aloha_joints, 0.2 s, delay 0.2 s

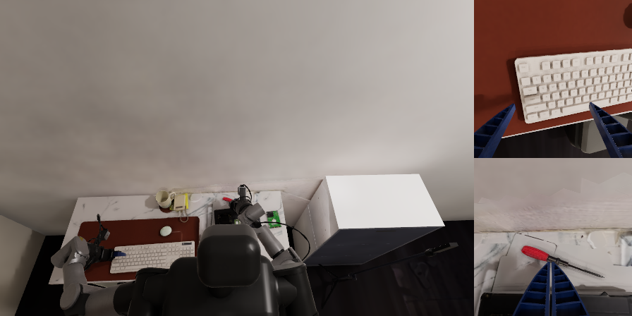R joints -28 -12 25 -79 172 -49 123, 510 -63 75, 64 21 -74, 8 -97 -21, 2. L joints 3 64 6 -57 -94 -75 -50, 218 561 87, 12 -25 -96, 0 -97 25, 102. Camera -83 -38 1406, 56 -3 -83, -4 -100 1
[0.053, 1.121, 0.111, -0.990, -1.634, -1.309, -0.866, 0.99, -0.484, -0.203, 0.439, -1.373, 3.006, -0.860, 2.152, 0.02]

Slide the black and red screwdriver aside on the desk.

[0.053, 1.121, 0.111, -0.990, -1.634, -1.309, -0.866, 1.00, -0.627, -0.225, 0.519, -1.055, 2.856, -0.635, 2.069, 0.02]
